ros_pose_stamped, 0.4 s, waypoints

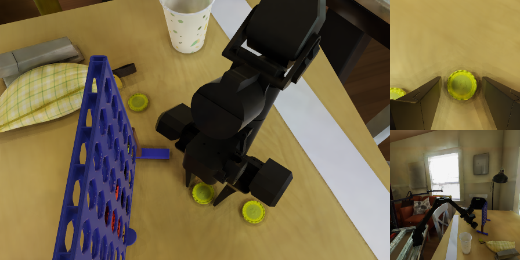R 523 106 15, 55 12 -82, 21 -98 0, 43. Camera 645 225 532, -30 -34 -89, -75 67 0
pose: {position: {x: 0.5234, y: 0.1059, z: 0.0151}, orientation: {x: -0.949, y: -0.101, z: -0.296, w: 0.030}}
gripper: {position: 0.0432}

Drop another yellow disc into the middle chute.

pose: {position: {x: 0.5246, y: 0.1063, z: 0.0140}, orientation: {x: -0.949, y: -0.099, z: -0.297, w: 0.030}}
gripper: {position: 0.0378}
